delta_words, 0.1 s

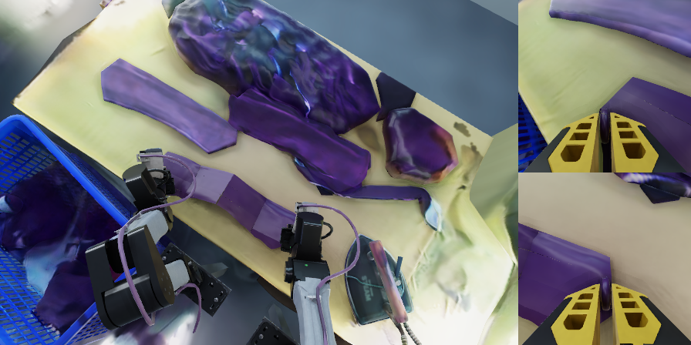R 106 862 75, 2 89 46, 99 4 -13, 8. L -297 866 244, -25 67 70, 97 20 15, 8. Camera 888, 0 96 26, 100 0 0

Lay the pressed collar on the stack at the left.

R left 7 up 73 away 30 tipaway 7 cw 1 tipleft 4 close 8 L left 9 up 76 away 26 tipaway 9 cw 1 tipleft 9 close 8
